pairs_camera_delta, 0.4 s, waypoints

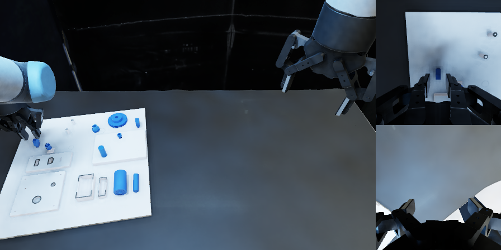R 213 -46 427, 0 68 73, 77 46 -43, 85. L -454 24 717, 1 68 73, 99 -12 10, 26. Camera 597, -1 -68 -73

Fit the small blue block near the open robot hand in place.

L: position x=+0 y=+15 z=+16 rotation rx=-0.1 ry=+1.1 rz=+1.2 grip=+1
